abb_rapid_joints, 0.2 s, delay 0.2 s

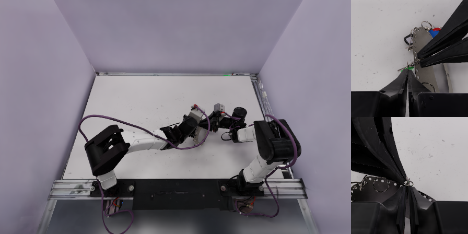R joints 4 99 28 59 -75 -10, 297 -120 113, 18 98 -6, 98 -18 -4, 2. L joints -60 104 61 11 -23 -13, 292 -85 107, 73 -48 -49, -56 -83 -2, 3. Camera -110 11 854, 52 -1 -86, -1 -100 0
T_ROB_R: MoveAbsJ [3.9,98.9,27.9,58.8,-75.1,-9.6], vmax, fine, tool0;
T_ROB_R: g_MoveTo 1.9;
T_ROB_L: MoveAbsJ [-60.2,103.8,61.2,11.0,-23.1,-13.2], vmax, fine, tool0;
T_ROB_L: g_MoveTo 3.2;

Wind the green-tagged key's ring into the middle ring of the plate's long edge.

T_ROB_R: MoveAbsJ [4.2,98.7,27.4,57.9,-74.7,-9.5], vmax, fine, tool0;
T_ROB_R: g_MoveTo 0.0;
T_ROB_L: MoveAbsJ [-60.0,103.2,60.1,12.8,-23.0,-13.1], vmax, fine, tool0;
T_ROB_L: g_MoveTo 0.0;
